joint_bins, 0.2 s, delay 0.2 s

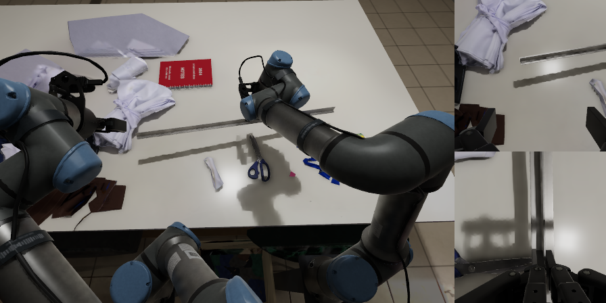R joints -64 -116 -90 -59 106 -74, 617 -65 134, -5 29 -96, 98 18 1, 4. L joints -45 -54 -110 -85 70 41, 376 364 415, 47 -2 -88, -1 -100 1, 88. Camera -4 41 949, 49 -1 -87, -3 -100 0

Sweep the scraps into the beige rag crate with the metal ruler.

128 125 125 134 128 128 0 128 128 128 128 128 128 255
